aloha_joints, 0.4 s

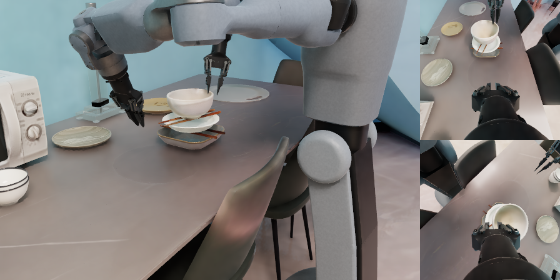R joints -123 -64 85 96 38 -4 -54, 448 1 179, -3 27 -96, 69 70 18, 29. L joints 134 12 -97 -88 -32 9 75, 437 357 164, 5 -45 -89, -100 -8 -1, 18. Camera -386 1129 541, 56 -75 -36, -80 -60 0
[2.337, 0.212, -1.686, -1.542, -0.561, 0.154, 1.309, 0.17, -2.148, -1.122, 1.490, 1.673, 0.665, -0.073, -0.935, 0.28]

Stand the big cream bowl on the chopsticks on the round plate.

[2.337, 0.212, -1.686, -1.542, -0.561, 0.154, 1.309, 0.18, -1.993, -0.887, 1.457, 1.796, 0.627, 0.026, -1.057, 0.28]
